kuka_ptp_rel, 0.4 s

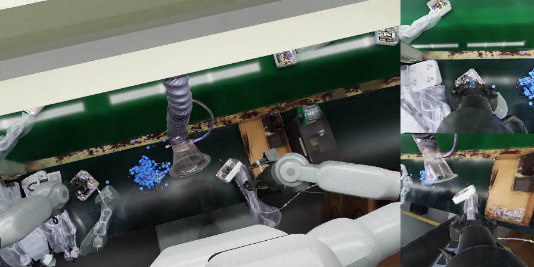R joints -9 8 -63 136 127 -32 45, 196 -175 119, -1 29 -96, 18 -94 -29, 30. L joints 130 30 -37 -96 -119 9 -11, 364 448 30, 26 0 -97, 0 -100 0, 18. Camera 171 12 1235, 22 -5 -97, -24 -97 0

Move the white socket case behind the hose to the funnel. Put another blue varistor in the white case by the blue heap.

R: PTP_REL {A1 5.61, A2 29.56, A3 -1.99, A4 -7.14, A5 16.20, A6 5.75, A7 20.23}
R: GRIP(0.0)
L: PTP_REL {A1 0.09, A2 0.04, A3 -0.15, A4 0.06, A5 -0.35, A6 -0.03, A7 -0.14}
L: GRIP(19.7)
